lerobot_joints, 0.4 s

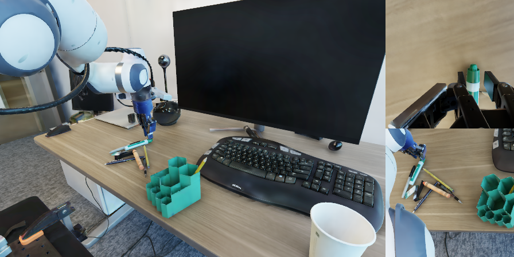R joints 11 70 22 -57 -26 129 -133, 740 327 38, 11 7 -99, -23 -97 -9, 31. Camera 258 -332 388, 70 60 -38, 64 -77 -4
{"j1.pos": 10.7, "j2.pos": 69.8, "j3.pos": 22.2, "j4.pos": -56.8, "j5.pos": -25.9, "j6.pos": 129.1, "j7.pos": -133.1, "grip.pos": 35}

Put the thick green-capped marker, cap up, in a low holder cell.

{"j1.pos": 10.9, "j2.pos": 72.1, "j3.pos": 22.8, "j4.pos": -53.0, "j5.pos": -24.6, "j6.pos": 127.0, "j7.pos": -134.6, "grip.pos": 34}
